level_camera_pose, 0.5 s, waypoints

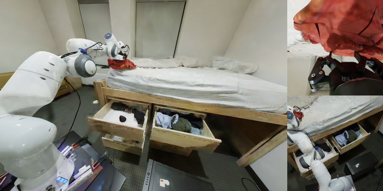R -257 90 1097, 12 56 82, -99 0 14, 88. Camera 201, 3 48 88, 100 -6 0
R436523524512556582401500514088

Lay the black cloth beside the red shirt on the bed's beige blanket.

R441503484512574566401514502088
